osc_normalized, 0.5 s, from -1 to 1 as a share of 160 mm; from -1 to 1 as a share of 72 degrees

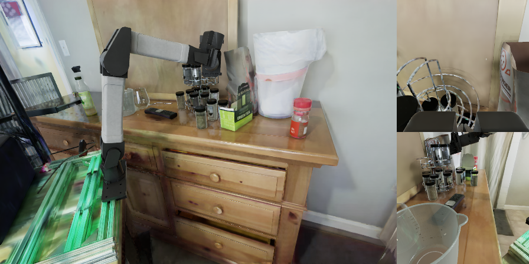R 470 231 180, 41 88 -23, 89 -44 -8, 1. Camera 138 -588 360, 25 85 -46, 94 -33 -9

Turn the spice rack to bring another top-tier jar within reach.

[-0.460, -0.182, 0.085, -0.145, 0.078, 0.019, -0.60]
